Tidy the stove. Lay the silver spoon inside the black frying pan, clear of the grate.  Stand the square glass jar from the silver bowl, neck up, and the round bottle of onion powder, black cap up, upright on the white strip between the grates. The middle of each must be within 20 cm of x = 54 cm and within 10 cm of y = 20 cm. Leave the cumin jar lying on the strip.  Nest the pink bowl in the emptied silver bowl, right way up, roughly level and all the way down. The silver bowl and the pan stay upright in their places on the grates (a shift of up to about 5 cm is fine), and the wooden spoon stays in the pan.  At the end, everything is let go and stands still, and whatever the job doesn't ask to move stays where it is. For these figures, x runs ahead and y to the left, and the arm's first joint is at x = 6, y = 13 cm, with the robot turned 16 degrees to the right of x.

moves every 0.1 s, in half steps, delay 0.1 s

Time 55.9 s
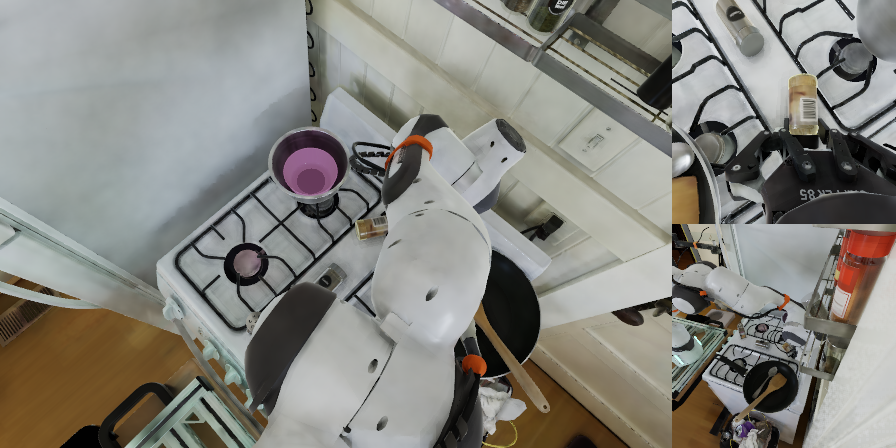C568 R526718337454589491480500598044e501600253

R500472500
R499456498
R498432496
R495410494
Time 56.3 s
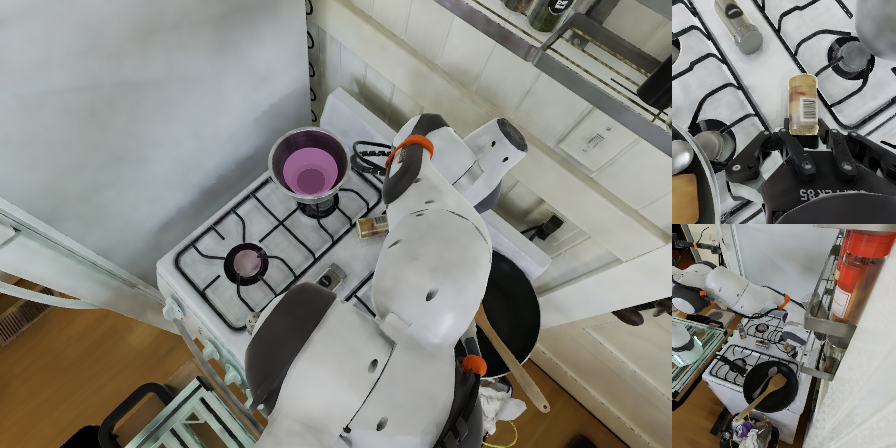C568 R527717338455589492480499598044e501600253

R491416491
R486432484
R484452481493500503490
R483466479493500503490
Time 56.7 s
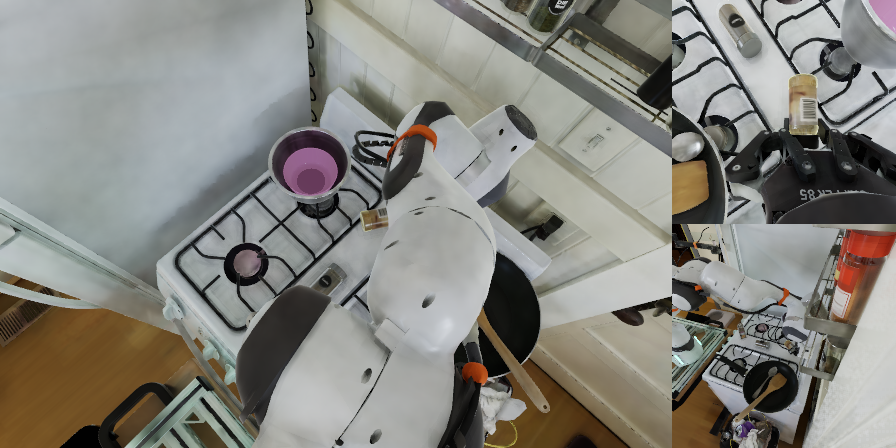C568 R528710340457590494479497598044e500597252

R483474479491502504490
R483474479493502503490
R485474483493502503490
R490478489
